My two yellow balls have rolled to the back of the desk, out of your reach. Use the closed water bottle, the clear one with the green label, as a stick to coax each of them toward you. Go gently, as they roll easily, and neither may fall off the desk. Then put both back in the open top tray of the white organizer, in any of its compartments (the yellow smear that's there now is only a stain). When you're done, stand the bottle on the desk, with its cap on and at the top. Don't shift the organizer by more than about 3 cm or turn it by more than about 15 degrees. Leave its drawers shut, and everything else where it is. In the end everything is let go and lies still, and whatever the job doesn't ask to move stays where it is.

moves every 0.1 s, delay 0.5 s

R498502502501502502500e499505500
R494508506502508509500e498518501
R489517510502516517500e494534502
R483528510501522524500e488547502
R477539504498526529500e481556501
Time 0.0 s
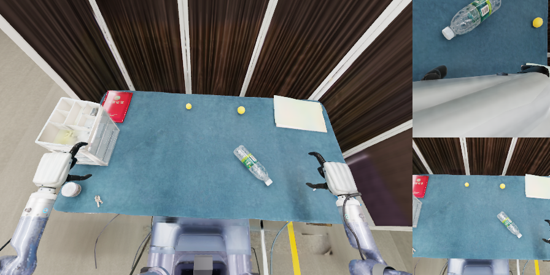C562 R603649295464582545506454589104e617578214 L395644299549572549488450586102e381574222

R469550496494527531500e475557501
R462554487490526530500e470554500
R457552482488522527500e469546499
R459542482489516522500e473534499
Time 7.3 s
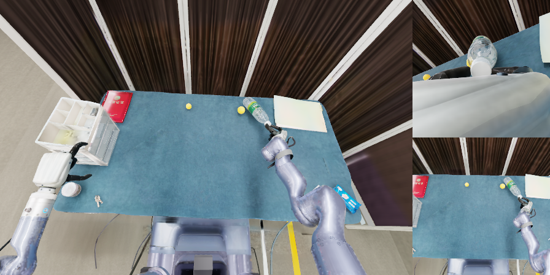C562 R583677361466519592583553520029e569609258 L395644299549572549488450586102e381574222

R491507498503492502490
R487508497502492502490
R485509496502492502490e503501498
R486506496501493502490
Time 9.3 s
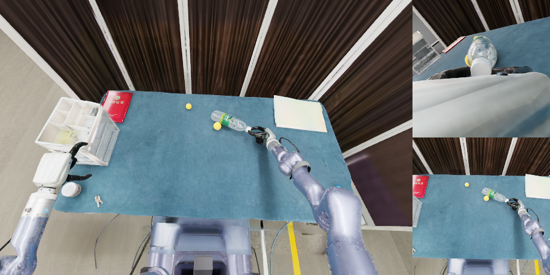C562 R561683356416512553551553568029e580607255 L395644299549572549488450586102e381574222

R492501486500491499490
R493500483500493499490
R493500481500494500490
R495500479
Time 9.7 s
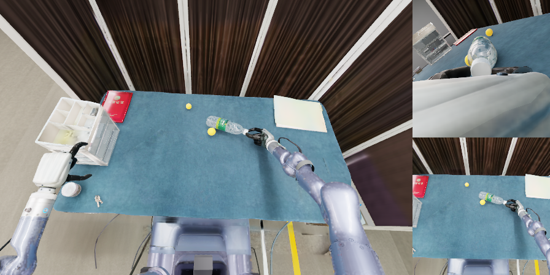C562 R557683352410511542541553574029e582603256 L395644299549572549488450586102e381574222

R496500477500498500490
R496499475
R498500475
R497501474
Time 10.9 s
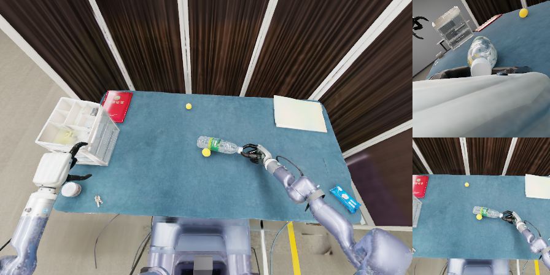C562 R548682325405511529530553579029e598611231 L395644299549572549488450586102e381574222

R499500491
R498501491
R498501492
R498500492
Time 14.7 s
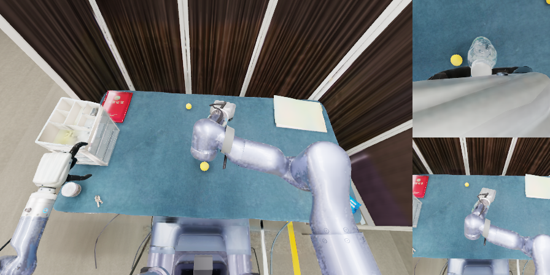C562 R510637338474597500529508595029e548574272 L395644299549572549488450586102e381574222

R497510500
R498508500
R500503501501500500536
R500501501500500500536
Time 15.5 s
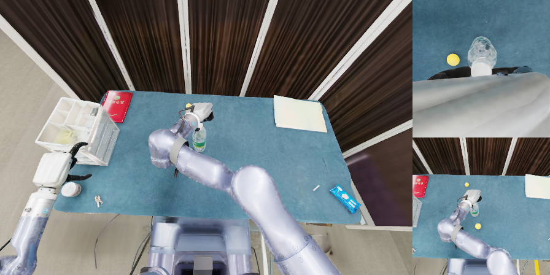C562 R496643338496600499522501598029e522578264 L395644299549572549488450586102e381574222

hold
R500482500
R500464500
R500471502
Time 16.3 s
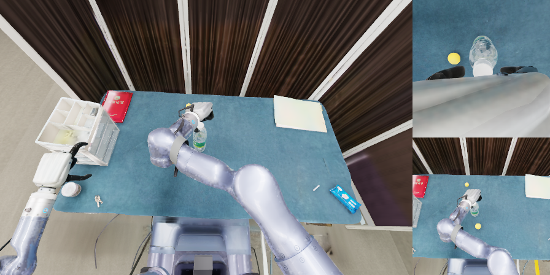C562 R497639338497600499521502598053e523577264 L395644299549572549488450586102e381574222

hold
hold
R512499501500499500500 L509494504499503502486
R523498502500497500500 L519487508498505504486
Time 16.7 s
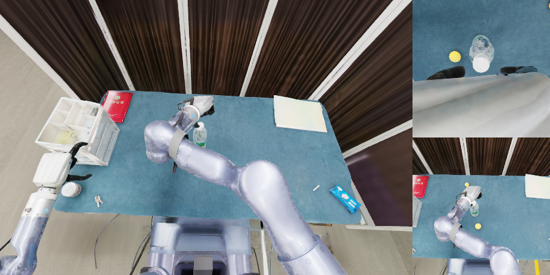C562 R497634339497600500521501598053e524573265 L395644299549572549488450586102e381574222

R533496505501497500500 L524483510498507505480
R532497504501497500500 L523483510497507505487
R531497504500497499500 L523485510497507505481
R531497504500497499500 L523485510497507505488
R531497504500496500500 L524490511497506505493
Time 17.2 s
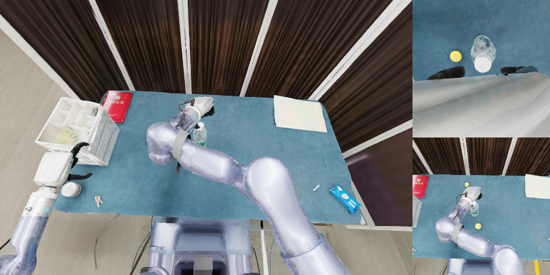C562 R498634338496600499519502598053e528572267 L397643300548574547491451587093e381572223

R530497503500496500500 L525493512498506505500
R530497503501497500500 L527497511498506504500
R529497503501496500500 L527499512498506505500
R530498503500496500500 L528500512497506504500
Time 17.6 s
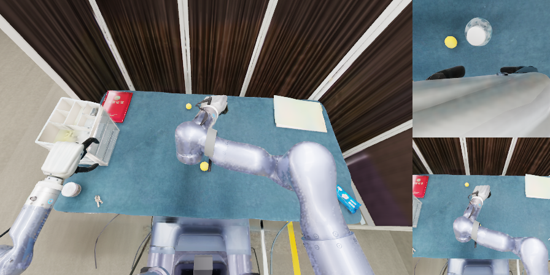C562 R509633339496600499515501599053e542571271 L406637303547578540501453588068e382564227

R530497503500497500500 L529499512497506504500
R530497503500497500500 L528499512498506504500
R530497503500496499500 L529500512498506504500
R530497503500496500500 L528501511498506504500
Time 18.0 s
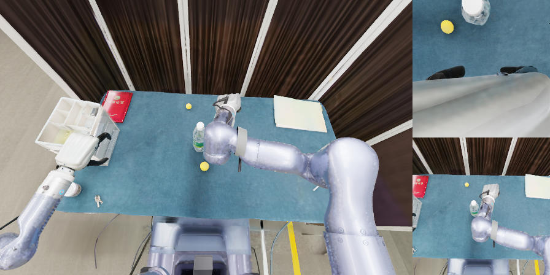C562 R522632340496600499509501600053e559569272 L417635307544584533514457589061e384559233

R529498503500496500500 L530500511497507504500
R529497503501496500500 L529500511497507504500
R528497503501496500500 L529499512498506504500
R529497503500496500500 L529500512498506504500
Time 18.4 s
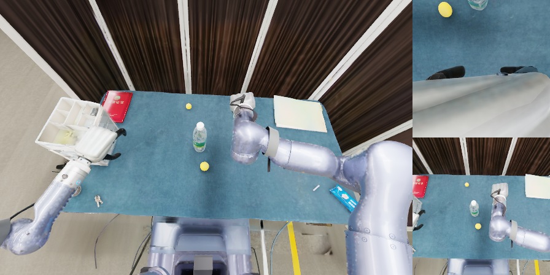C562 R532631340496600499504501600053e571567270 L427635311541587527522461589061e386557238

R529497502500496500500 L531501511497506504500
R517498501 L530500511497506504500
R505500500 L531500510497507503500
R498500500 L530500511498507504500
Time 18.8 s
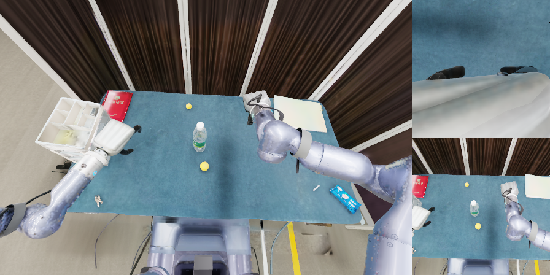C562 R544630341496600499498501600053e583565265 L438635315537590521533466588061e389556244

L529500511498506505500
L530500511497506504500
L530500511497506504500
L530500511498507504500
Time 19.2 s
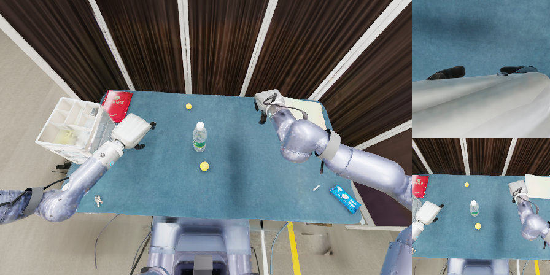C562 R555629342497600499494501600053e592563259 L450635320532594514543472586061e395554253

L531500511498507504500
L530500511498506505500
L530500510497506504500
L530501510497506504500
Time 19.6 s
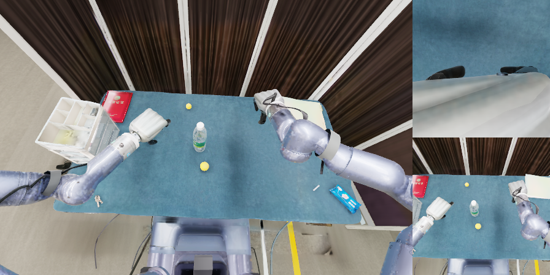C562 R554629342497600499494501600053e592563259 L461636325526596509551478583061e402551260

L529501510498506505500
L530501510498507505500
L529501509497507504500
L527501509497506504500
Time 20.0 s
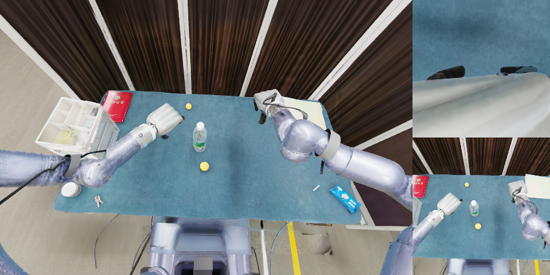C562 R554629342497600499493501600053e592563259 L472636329521598504559484579061e410549266

L523501507498505504500
L519501505498504503500
L511501502499503502500
L509501502
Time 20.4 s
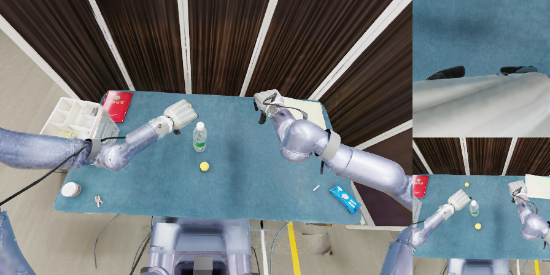C562 R554629342497600499493501600053e592563259 L483636333514599499566491574061e420546270

L509501503499502501500
L510501503499502502500
L508500502499502502500
L508501501
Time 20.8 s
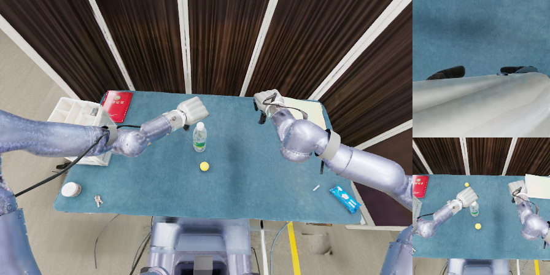C562 R554629342497600499493501600053e592563259 L491636336510599496571496570061e428545273

L507501502499502501500
L508501502
L506500501
L503500500
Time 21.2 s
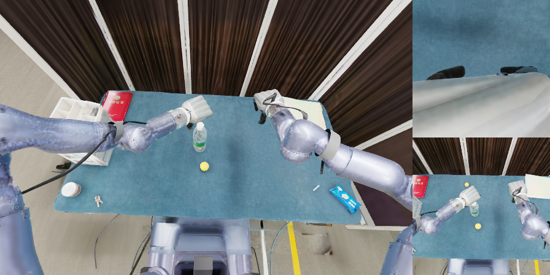C562 R554629342497600499493501600053e592563259 L494636338508600495573498569061e431545274

hold
hold
hold
hold
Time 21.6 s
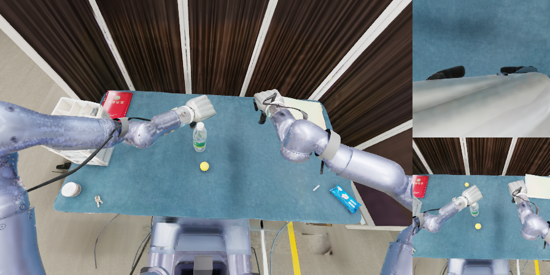C562 R554629342497600499493501600053e592563259 L497636339506600494574499567061e433545274

L501512499
L501521498499501501500
L500519497
L499513499500500500493
L499511501501500500493
L499507501500500500460
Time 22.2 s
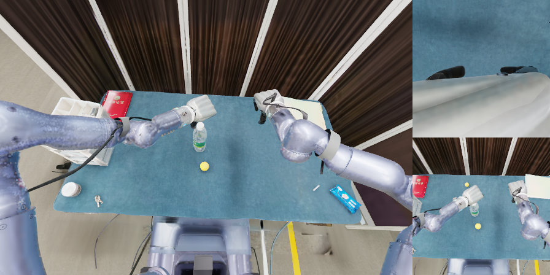C562 R554629342497600499493501600053e592563259 L497637339506600494574499567061e433546274

L500502501500500500460
L500500501500500500474
L500500500500500500476
L500500500500500500476
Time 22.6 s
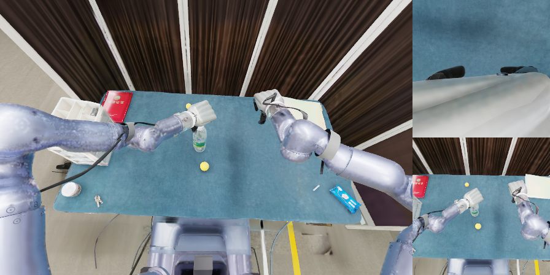C562 R554629342497600499493501600053e592563259 L498644338506600493575500567055e434550276

L500500500500500500476
L500487500
L500475500
L500478502
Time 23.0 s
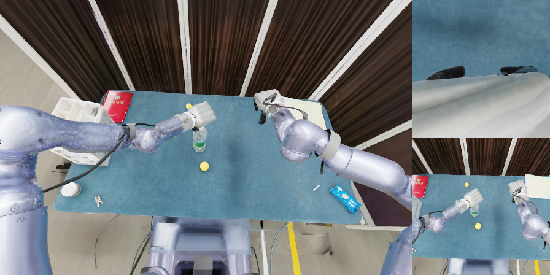C562 R554629342497600499493501600053e592563259 L498645338506600493575501567029e434551276

L500491502
hold
hold
hold
L501500502500498499490e501501500
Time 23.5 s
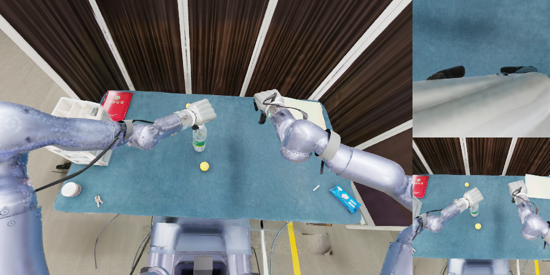C562 R554629342497600499493501600053e592563259 L498640338506600493575501567029e434548275

L501501507498493494490e502504502
L501502515495485488490e502510504
L498504524493479484490e501516506
L496507529490472478490e501521507
L492509534488467473490e502525507
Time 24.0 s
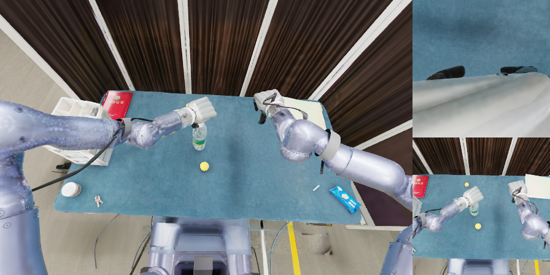C562 R554629342497600499493501600053e592563259 L497639338506600493574501567028e434547275

L487511538488462469490e502528507
L480514540488459468490e502532506
L472518539487456465490e502534505
L463521536488454463490e502535503
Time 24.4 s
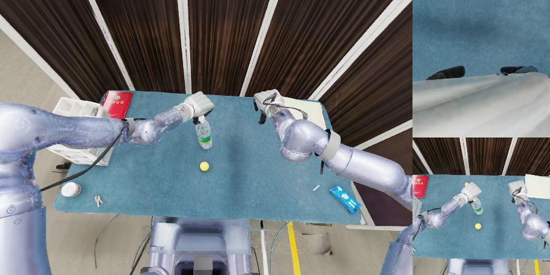C562 R554629342497600499493501600053e592563259 L498639343523597488560496580028e435550276

L454526531490453465490e503535501
L448532524490453466490e503535499
L444536515491454467490e503534498
L442538506493456470490e503532496
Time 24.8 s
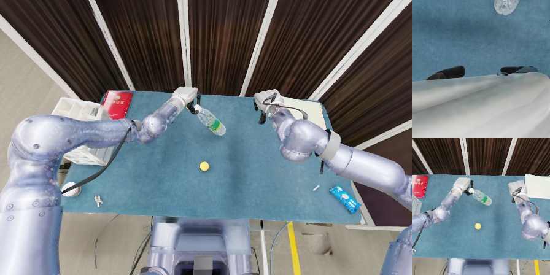C562 R554629342497600499493501600053e592563259 L493643361571570500501499600029e436562279

L444538497494459475490e503528495
L451537490495464479490e503525495
L459532487496470483490e502520495
L470525488497478488490e501515496
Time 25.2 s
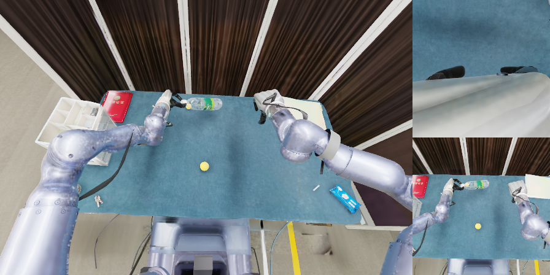C562 R554629342497600499493501600053e592563259 L474653374583531547445529578029e437575279

L481515492498487493490e501509497
L492507496499495497490e500504499
L497502499
hold
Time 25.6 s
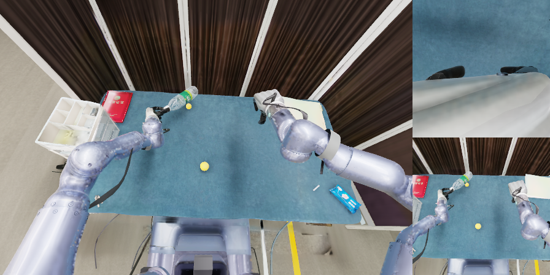C562 R554629342497600499493501600053e592563259 L453666374552511585427557537029e438586278

hold
hold
hold
L495512501500501504490
